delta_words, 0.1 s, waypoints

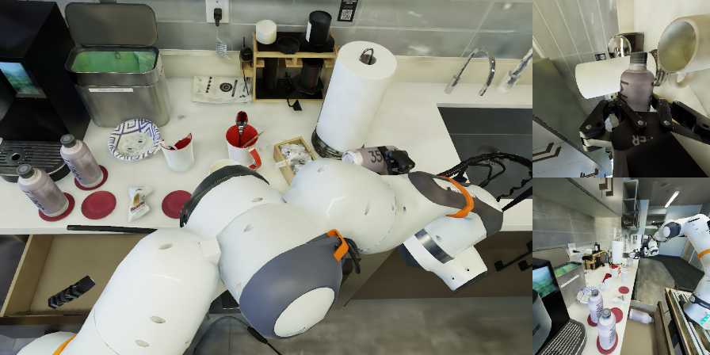R 312 684 533, -30 16 94, -11 97 -20, 64. Camera 1047, 4 82 56, 100 -5 0

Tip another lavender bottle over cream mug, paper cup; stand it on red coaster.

R right 2 down 10 away 5 tipaway 0 close 40
